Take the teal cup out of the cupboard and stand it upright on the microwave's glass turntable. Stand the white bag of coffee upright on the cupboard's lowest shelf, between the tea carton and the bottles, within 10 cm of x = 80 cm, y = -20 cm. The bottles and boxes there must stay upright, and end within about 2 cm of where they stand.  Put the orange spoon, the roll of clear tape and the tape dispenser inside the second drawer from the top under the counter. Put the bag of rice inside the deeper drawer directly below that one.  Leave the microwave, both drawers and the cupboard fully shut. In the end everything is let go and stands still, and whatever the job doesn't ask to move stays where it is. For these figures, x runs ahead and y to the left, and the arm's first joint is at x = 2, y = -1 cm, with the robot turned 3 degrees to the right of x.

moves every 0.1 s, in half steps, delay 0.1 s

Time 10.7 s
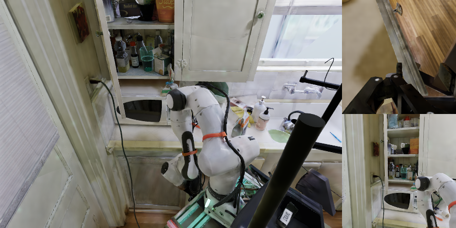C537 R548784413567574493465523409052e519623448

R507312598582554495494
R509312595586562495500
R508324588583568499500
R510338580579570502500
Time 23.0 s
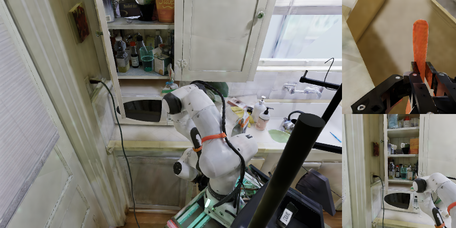C537 R566788439567571522453563438016e515627447

R539596547491458519490
R536594542486454522490
R530586539482454522490
R527582535481454519490
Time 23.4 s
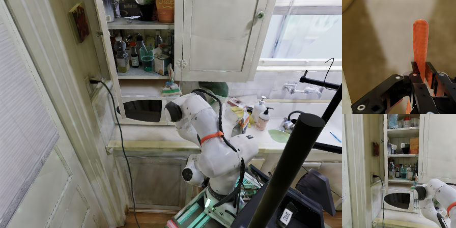C537 R570803443554579530464554424016e518641451

R523568534486466514490
R519556531493476509490
R516538529497486506490
R514524528499490504490
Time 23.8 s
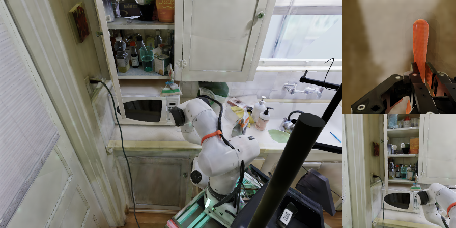C537 R572814444544584531473545415016e523650453

R512510528500492502518
R512498528502494502518
R512492528502494502518
R512488526502494502510
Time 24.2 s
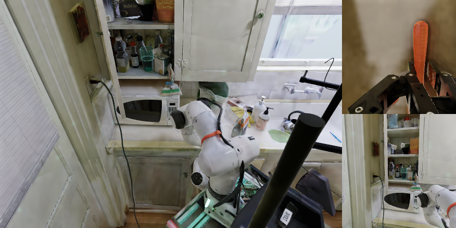C537 R572818444543585531475544414033e524654453

R512486526
R512486526
R512486524
R507486517
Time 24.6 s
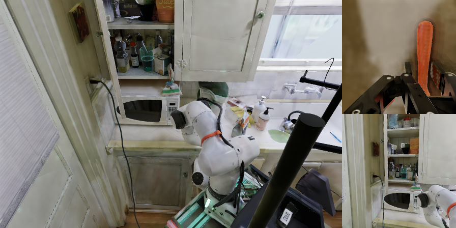C537 R573818446542585532477544413034e524654453

R500488510
R495490505
R496492499
R497494495
